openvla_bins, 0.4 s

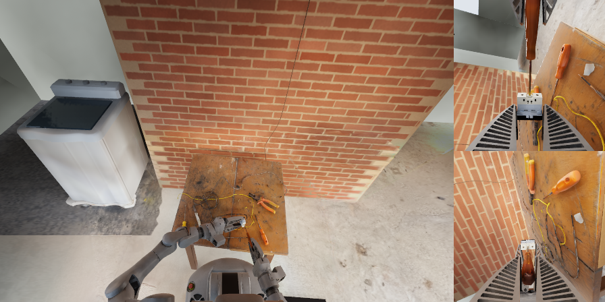R 129 473 1148, -26 -52 81, -27 85 46, 23. L 76 398 1252, 86 -7 50, -20 86 47, 40. Camera 1293, 2 -70 -71

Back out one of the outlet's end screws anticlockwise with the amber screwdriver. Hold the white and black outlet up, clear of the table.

127 129 128 108 89 188 26 128 128 128 128 128 128 62
